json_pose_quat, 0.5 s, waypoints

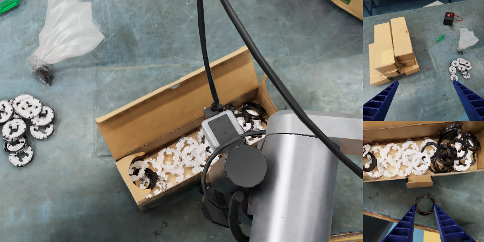R 256 -238 47, 26 9 -96, 32 -95 0, 37. L 340 324 262, 77 -21 -60, -25 -97 1, 103. Camera 103 -147 727, 38 -4 -92, -13 -99 -1
{"right": {"position": [0.256, -0.238, 0.047], "rotation": [0.024, -0.978, -0.158, -0.136], "gripper": 0.037}, "left": {"position": [0.340, 0.324, 0.262], "rotation": [0.062, 0.888, -0.112, 0.442], "gripper": 0.103}}

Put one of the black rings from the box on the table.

{"right": {"position": [0.247, -0.237, 0.014], "rotation": [0.025, -0.978, -0.161, -0.134], "gripper": 0.031}}
